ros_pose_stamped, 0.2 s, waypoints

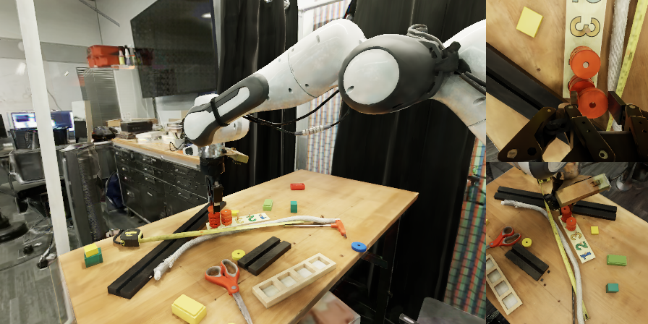R 735 50 83, 0 -1 -100, -91 41 0, 36. Camera 130 478 406, 71 -66 -24, -69 -73 -4
pose: {position: {x: 0.7353, y: 0.0497, z: 0.0833}, orientation: {x: 0.545, y: -0.839, z: 0.002, w: 0.004}}
gripper: {position: 0.0356}

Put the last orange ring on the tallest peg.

pose: {position: {x: 0.7399, y: 0.0459, z: 0.0794}, orientation: {x: 0.544, y: -0.839, z: 0.002, w: 0.003}}
gripper: {position: 0.0160}
